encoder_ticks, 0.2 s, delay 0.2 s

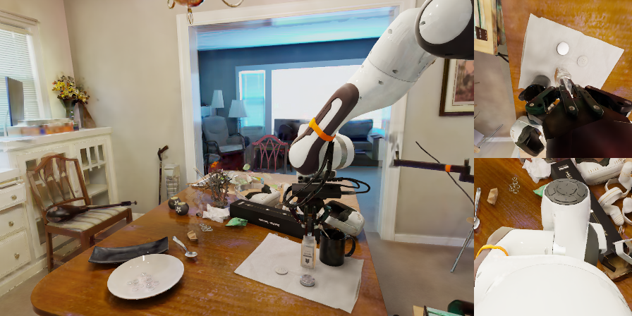R joints -18 5 -18 -137 3 142 36, 400 -289 126, -2 3 -100, 96 27 -1, 15. Camera 225 542 535, 45 -87 -20, -89 -46 -1
1839,2102,1849,488,2081,3660,2453,15

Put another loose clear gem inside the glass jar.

1839,2107,1847,478,2075,3694,2463,0
